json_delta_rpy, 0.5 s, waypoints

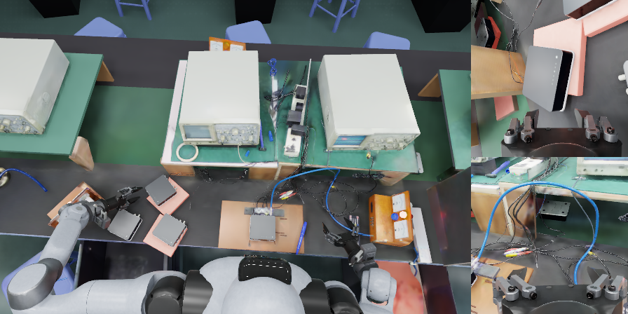R 301 -326 158, 80 22 -56, 27 -96 0, 90. L 396 503 65, 56 -51 -65, -57 33 -75, 55. Camera 29 45 1307, 42 3 -91, 6 -100 0

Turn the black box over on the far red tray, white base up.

{"left": {"position": {"x": 6.4, "y": 0.4, "z": 0.1}, "rotation": {"roll": 3.9, "pitch": -4.5, "yaw": -8.6}, "grip": 0.67}}
